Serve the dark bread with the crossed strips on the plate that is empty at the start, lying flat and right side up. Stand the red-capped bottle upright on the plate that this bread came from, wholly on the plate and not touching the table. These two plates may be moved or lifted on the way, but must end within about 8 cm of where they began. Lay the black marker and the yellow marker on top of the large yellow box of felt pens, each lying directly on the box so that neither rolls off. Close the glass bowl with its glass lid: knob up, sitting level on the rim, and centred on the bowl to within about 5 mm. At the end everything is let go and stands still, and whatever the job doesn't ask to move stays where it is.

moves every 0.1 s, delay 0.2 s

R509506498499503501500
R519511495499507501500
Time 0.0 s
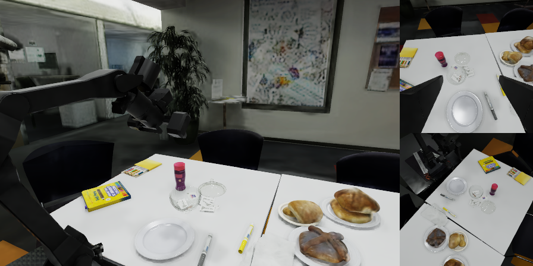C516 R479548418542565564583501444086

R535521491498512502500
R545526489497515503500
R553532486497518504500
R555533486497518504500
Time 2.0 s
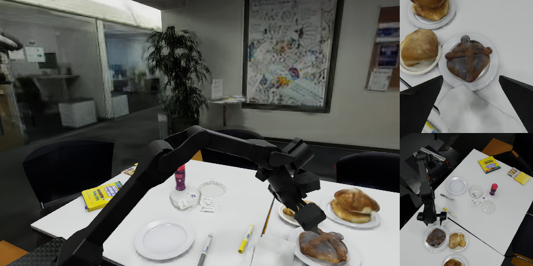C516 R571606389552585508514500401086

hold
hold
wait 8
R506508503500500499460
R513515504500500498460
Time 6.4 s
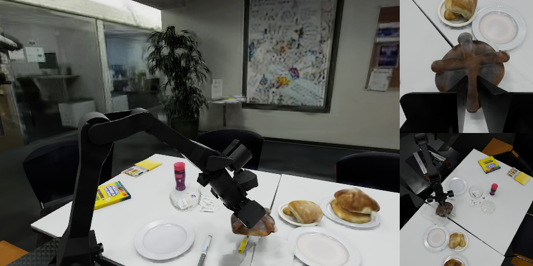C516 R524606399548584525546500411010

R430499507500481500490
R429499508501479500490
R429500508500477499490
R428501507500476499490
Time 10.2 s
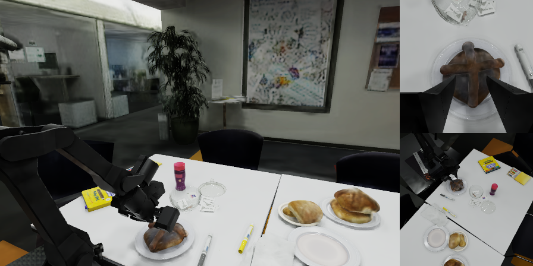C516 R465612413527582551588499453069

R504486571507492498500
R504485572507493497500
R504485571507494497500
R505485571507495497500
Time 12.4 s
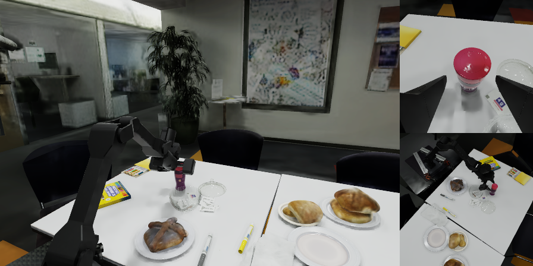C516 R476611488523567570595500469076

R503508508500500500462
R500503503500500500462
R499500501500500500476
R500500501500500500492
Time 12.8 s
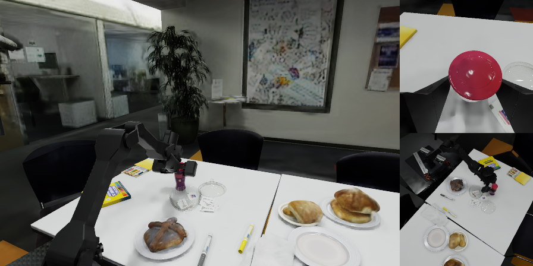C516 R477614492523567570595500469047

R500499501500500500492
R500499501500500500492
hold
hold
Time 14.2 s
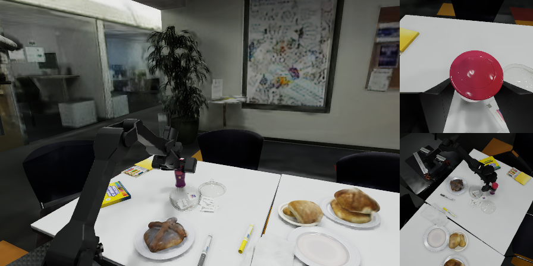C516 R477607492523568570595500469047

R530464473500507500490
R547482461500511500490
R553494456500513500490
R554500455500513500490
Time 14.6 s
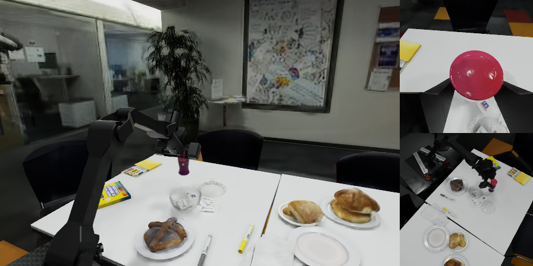C516 R486591482529568568592500461047

R555501455500514500490
R555499455500514500490
R555501455500514500490
R555500455500515500490
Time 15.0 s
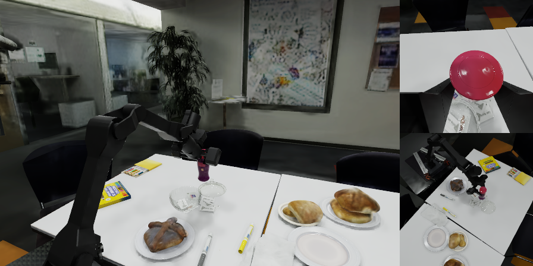C516 R507592463541568561583501444047

R555499455500515500490
R554500455500515500490
R555499455500515499490
R555501454500514500490
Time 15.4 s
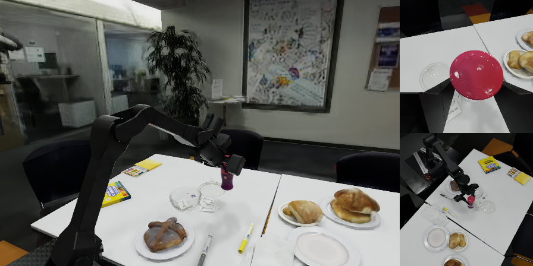C516 R529591445553568552570501428047

R554500455500514500490
R554499455500514500490
R555498455500514500490
R554499454500513500490
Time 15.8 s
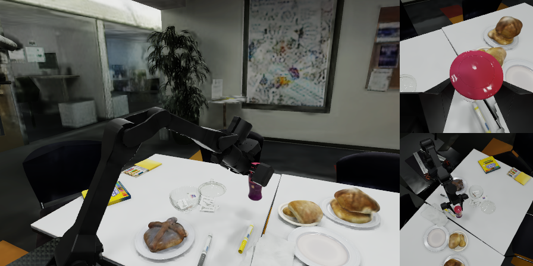C516 R550591426562567540554500416046

R554498454500513500490
R553505456500512500490
R552512457500512500490
R543524465500508499490
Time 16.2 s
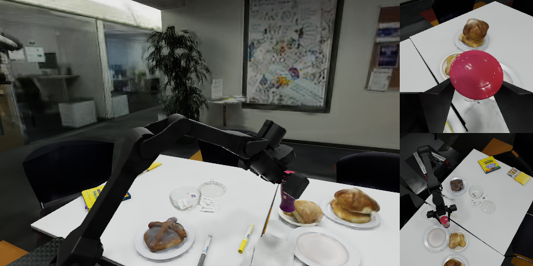C516 R571592407568567528538500407046

R534532472500505500490
R522530483
R514523490
R506512496
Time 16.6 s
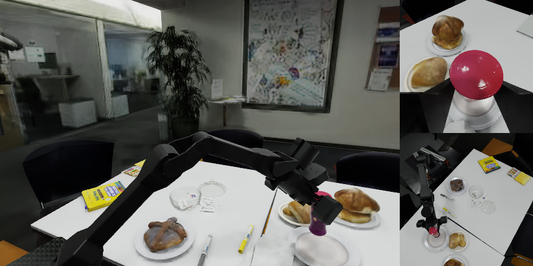C516 R584604394570568521528501404046

R502503499
hold
hold
hold
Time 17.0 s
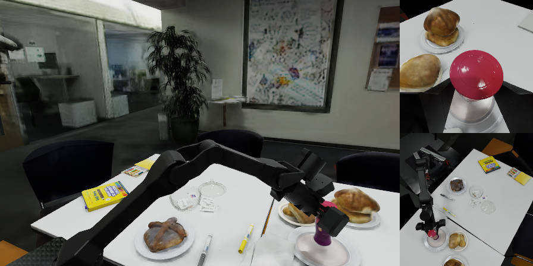C516 R586607393570568522529501404046

R501509500
R501521499
R501520500
R500515500
R500506501499500500532
R500502500500500500532
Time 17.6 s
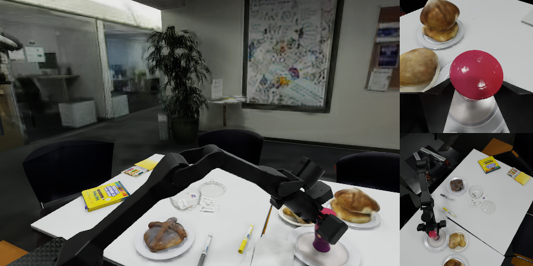C516 R586613393570568522529501404046

R500501499500500500524
hold
hold
hold
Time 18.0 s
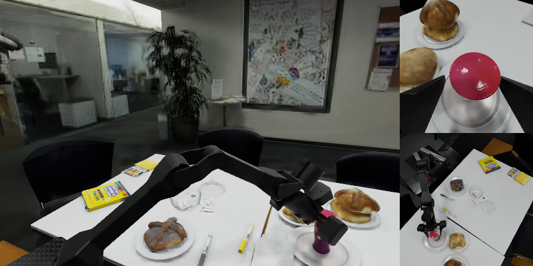C516 R586613393571567522529500404079

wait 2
R491495497
R483490494
R467482492498498502500
R455477491496495503500
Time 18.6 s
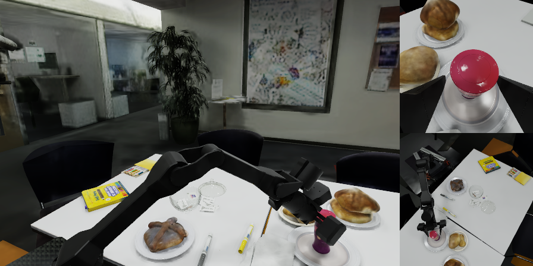C516 R583612392570568522529500404079

R442489498490487509465
R436501508486479514465
R433514515483472518479
R434519518482468519500
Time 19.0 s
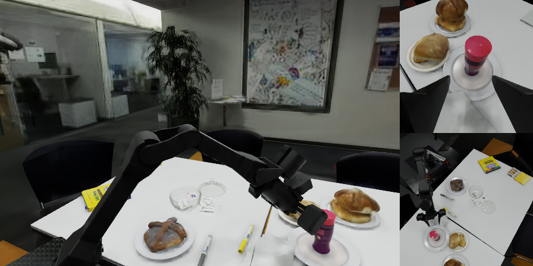C516 R562606392558578524545494411043

R440519518484468518505
R445516517487470517500
R460511512491478513500
R471509508494484509500
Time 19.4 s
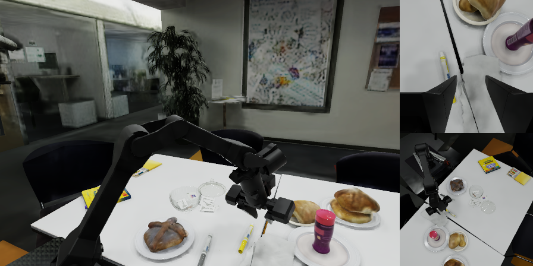C516 R538611400524594526580496440043

R487504504497492504500
R496502502
hold
hold
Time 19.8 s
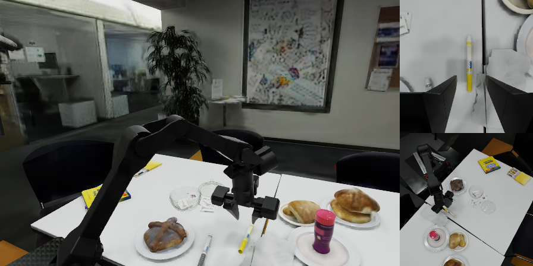C516 R531613403513596524588500452043

hold
R501511502500501500486
R503522506500500500486
R504533508
R505538510500501500506
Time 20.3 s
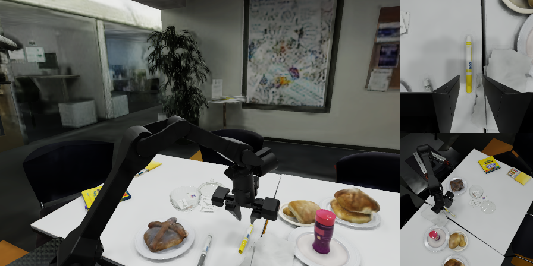C516 R531617404513596523588500452024

R504530508
R503521505
R503514504
R503512503
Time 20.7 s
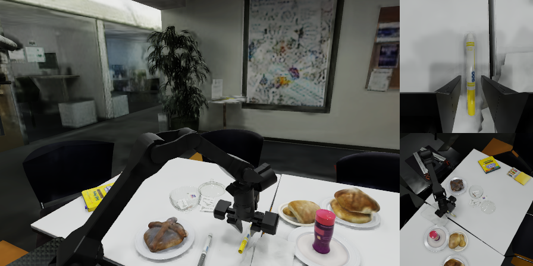C516 R532629407513596523587500451030

R501507502500500500476
R501502502501499500476
R501501500501500500489
R500500500500500500495
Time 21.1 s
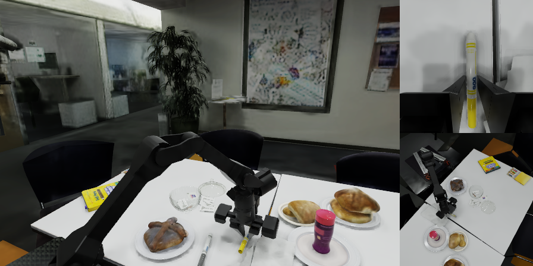C516 R533632408513596524587500452011

R499501499500500500495
R500501499500500500495
hold
hold
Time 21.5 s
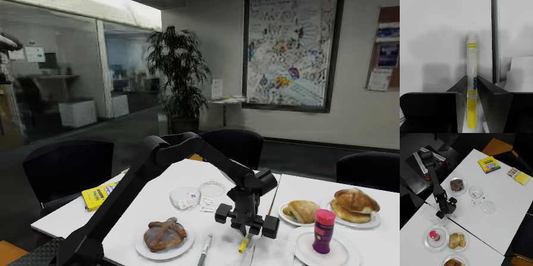C516 R533632408514596524587500451011

hold
R500489499
R499478498
R496462499
R495451499
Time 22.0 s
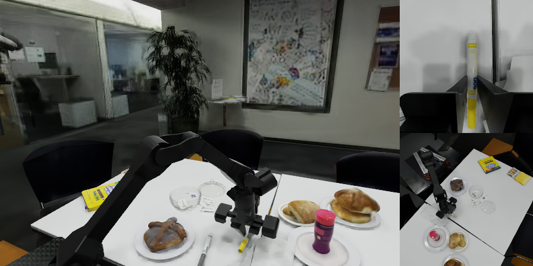C516 R533629407512596523587501451011

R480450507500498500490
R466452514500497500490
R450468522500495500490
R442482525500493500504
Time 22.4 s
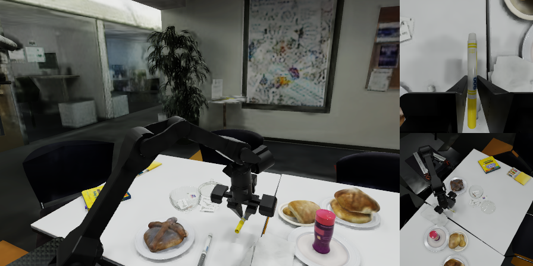C516 R526610410512596524589500454005

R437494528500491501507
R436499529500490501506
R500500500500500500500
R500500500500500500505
